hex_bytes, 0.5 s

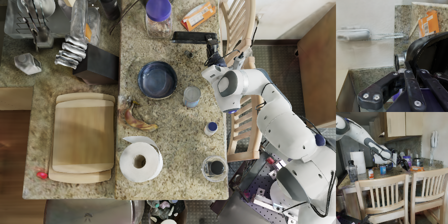R 164 1090 570, -21 14 97, -1 99 -15, 8. Camera 1253, -1 98 22, 100 1 0

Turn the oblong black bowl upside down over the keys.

7FF7FB7FF7F48037FFE90
